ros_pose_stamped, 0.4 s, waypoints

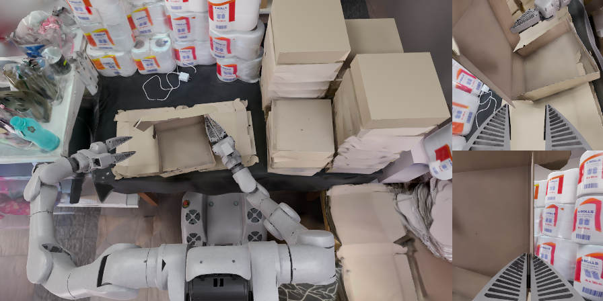R 604 54 155, 86 49 15, 48 -87 13, 2. L 482 375 178, 53 -61 -60, -79 -10 -60, 55. Camera -4 -19 1359, 36 0 -93, -3 -100 -1
right_pose: {position: {x: 0.6039, y: 0.0536, z: 0.1553}, orientation: {x: -0.616, y: -0.208, z: -0.745, w: 0.148}}
right_gripper: {position: 0.0015}
left_pose: {position: {x: 0.4818, y: 0.3753, z: 0.1780}, orientation: {x: 0.591, y: -0.670, z: 0.450, w: 0.003}}
left_gripper: {position: 0.0551}

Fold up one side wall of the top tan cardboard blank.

right_pose: {position: {x: 0.6033, y: 0.0537, z: 0.1553}, orientation: {x: -0.615, y: -0.210, z: -0.745, w: 0.149}}
right_gripper: {position: 0.0000}
left_pose: {position: {x: 0.5103, y: 0.3728, z: 0.2488}, orientation: {x: 0.708, y: -0.522, z: 0.466, w: 0.095}}
left_gripper: {position: 0.0561}
